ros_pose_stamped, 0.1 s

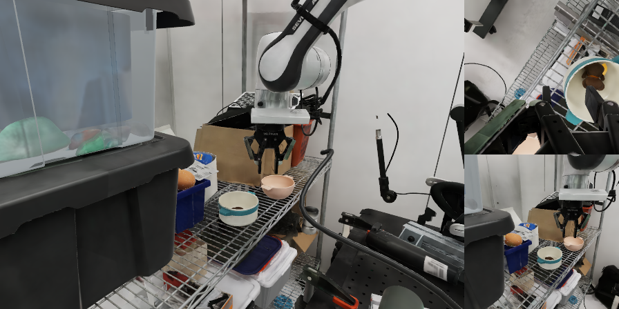R 563 -45 179, 0 3 -100, 77 64 2, 41. Camera 185 579 453, 60 -74 -30, -78 -63 0
pose: {position: {x: 0.5625, y: -0.0448, z: 0.1791}, orientation: {x: -0.425, y: -0.905, z: -0.012, w: 0.004}}
gripper: {position: 0.0409}

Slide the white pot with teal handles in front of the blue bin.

pose: {position: {x: 0.6087, y: -0.0698, z: 0.1278}, orientation: {x: -0.454, y: -0.891, z: 0.003, w: 0.001}}
